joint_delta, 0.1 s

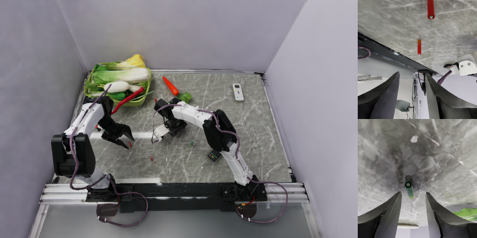R joints 47 134 108 -64 8 -84, 350 -14 20, 11 -9 -99, 75 66 3, 39. L joints 1 89 65 -78 18 -59, 201 229 121, -18 -32 -93, 88 -48 0, 40. Camera -181 20 953, 52 -3 -85, -1 -100 2

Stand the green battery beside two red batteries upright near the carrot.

R503498479505499498501 L500500500500500500501
